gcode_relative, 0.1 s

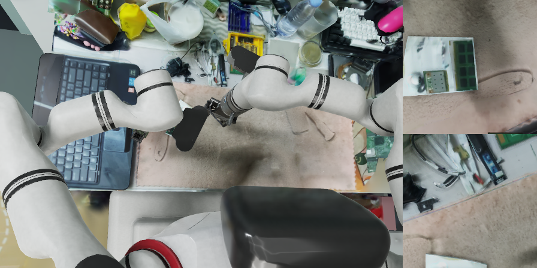R 298 -31 63, 0 0 -100, -35 -94 0, 36. L 255 158 64, 0 0 -100, -90 44 0, 37. Camera 133 201 858, 14 -24 -96, 2 -97 24

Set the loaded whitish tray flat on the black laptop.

T1 G91 G1 X1.0 Y-6.6 Z0.1 A-0.1 B0.0 C-0.2 S35.3
T2 G91 G1 X1.9 Y-5.2 Z0.4 A-0.2 B-0.1 C-0.2 S25.7
